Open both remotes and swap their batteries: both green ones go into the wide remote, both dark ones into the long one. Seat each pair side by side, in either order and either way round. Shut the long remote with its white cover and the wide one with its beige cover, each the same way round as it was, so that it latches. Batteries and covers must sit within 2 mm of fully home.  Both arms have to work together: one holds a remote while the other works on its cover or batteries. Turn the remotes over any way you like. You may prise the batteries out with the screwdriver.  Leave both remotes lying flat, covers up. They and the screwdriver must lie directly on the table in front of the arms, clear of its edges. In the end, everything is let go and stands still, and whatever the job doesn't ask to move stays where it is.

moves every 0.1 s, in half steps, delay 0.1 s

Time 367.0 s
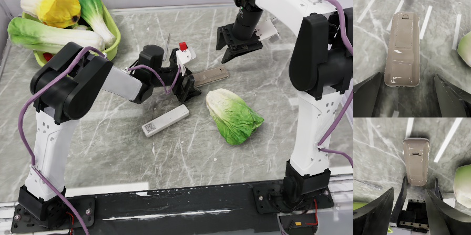C561 R538654385496599513527514405050 L513671377589531533536494407084

R518462499508504502500 L513364527529498482500
R520460499508504502500 L514348531536498472500
R512466497506502502500 L516350533538498470500
R510470497 L518352533538498470500
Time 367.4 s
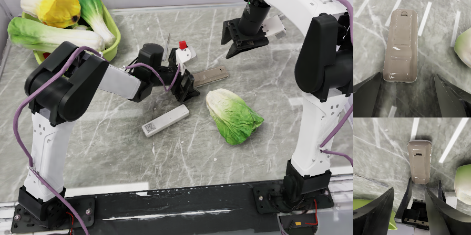C561 R541651386496599516525517405050 L512671376588533533537492408084

R506476494 L520354537540500470500
R502480494 L520352539540500470500
R502480494 L520352539540500470500
R502478494 L520354537540500472500
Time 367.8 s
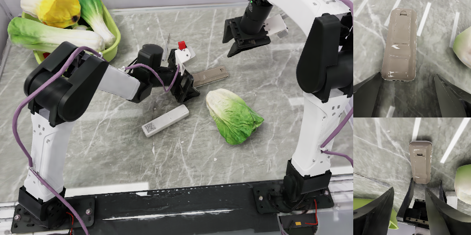C561 R541650386496599517524517405050 L512670376588533533538491408084

R502480496 L518358537540500472500
R510474499504502502500 L516358533540500468500
R510482501 L513384527534500470500
R506490502 L509416521525500475500
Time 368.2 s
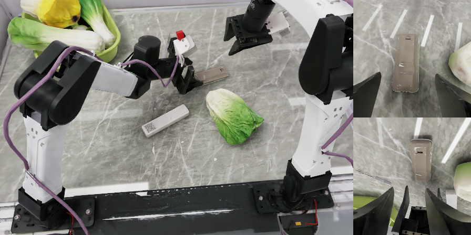C561 R542647386496598518523519405050 L514654379591519537538499407084

R500494502 L505444512517500481500
R496498502 L504456508515500483500
R496498504 L504456506515500483500
R496498504 L502460506513500485500
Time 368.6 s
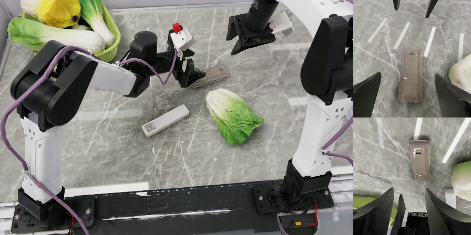C561 R543647385496598518523518404050 L515649380592512538538501408084

R496498504 L500468504511500489500
R496498504 L498476502511502491500
R496498504 L498482502510502493500
R496500502 L498482502510500495500
